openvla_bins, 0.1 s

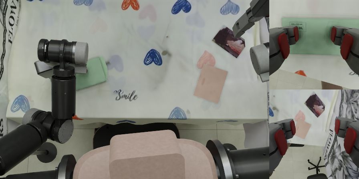R 392 -196 960, 2 20 98, 99 -12 1, 106. L -255 -66 1187, -4 9 100, 96 -29 7, 90. Camera 1173, 0 -19 -98

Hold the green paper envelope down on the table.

128 128 128 128 128 128 255 130 131 128 128 129 133 215
